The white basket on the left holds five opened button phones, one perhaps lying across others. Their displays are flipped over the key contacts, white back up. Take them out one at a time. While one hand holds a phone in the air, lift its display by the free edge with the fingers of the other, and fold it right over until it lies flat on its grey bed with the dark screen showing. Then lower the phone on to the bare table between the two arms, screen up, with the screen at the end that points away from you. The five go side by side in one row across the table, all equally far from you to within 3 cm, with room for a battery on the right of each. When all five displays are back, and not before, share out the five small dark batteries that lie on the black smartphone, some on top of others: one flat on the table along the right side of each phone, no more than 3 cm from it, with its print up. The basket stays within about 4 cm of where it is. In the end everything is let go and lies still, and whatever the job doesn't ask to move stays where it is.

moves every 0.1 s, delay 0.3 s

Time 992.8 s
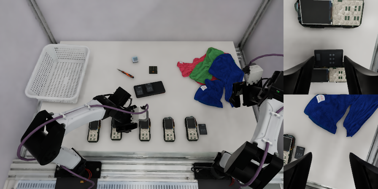C560 R598697362480572567596501527069 L479732343550586500503498400053

L502497503
L502497503
L502497503
L502497503
L501497503
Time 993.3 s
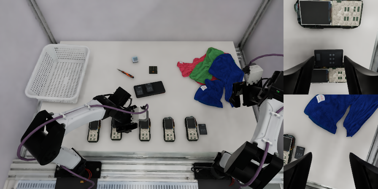C560 R598697362480572567596501527069 L479732343551586499502498400053

L501497503
L500499502
hold
hold
hold
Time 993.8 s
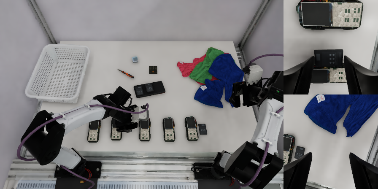C560 R598697362480572567596501527069 L480731343551586500502498400053

L500503501
L501506502501500499490
L502512504502500498490
L501519504503500498490
L499525501
L495529497
L495525496
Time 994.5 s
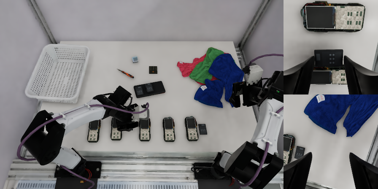C560 R598697362480572567596501527069 L482731346554584503502502400053

L495522496498500502490
L494518496497500503490
L494516495497500503490
L493513494497500503490
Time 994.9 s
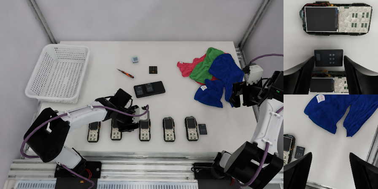C560 R598697362480572567596501527069 L482736346554584503502503400053

L493509495498500502490
L493508495498500502518
L493508495498500502518
L494503494498499502515
